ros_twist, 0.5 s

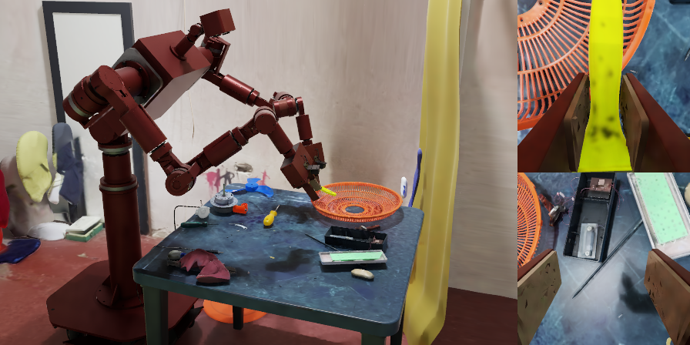R 584 -132 191, 52 19 -83, 11 -98 -16, 50. L 522 113 116, 27 -19 -94, -19 -97 14, 17. Camera 960 -1679 830, -32 88 -34, 94 34 0

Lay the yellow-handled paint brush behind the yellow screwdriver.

right_twist: {linear: {x: 0.000, y: 0.000, z: 0.000}, angular: {x: 0.00, y: 0.00, z: 0.00}}
right_gripper: {position: 0.050}
left_twist: {linear: {x: -0.039, y: -0.042, z: -0.005}, angular: {x: -0.02, y: -0.08, z: -0.67}}
left_gripper: {position: 0.010}
